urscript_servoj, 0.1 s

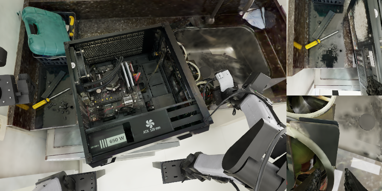R joints -41 90 49 -23 -24 -55, 303 -408 65, 57 3 -82, 28 -95 15, 29. L joints 12 77 98 -85 7 10, 270 274 305, 45 -2 -89, 0 -100 3, 94. Camera 60 -2 739, 34 -12 -93, -13 -99 8
servoj([-0.7177, 1.5636, 0.8561, -0.4038, -0.4106, -0.9587]) # right
rq_move(177) # right
servoj([0.2182, 1.3406, 1.7099, -1.4849, 0.1247, 0.1794]) # left
rq_move(0) # left

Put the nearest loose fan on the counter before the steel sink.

rq_move(189) # right
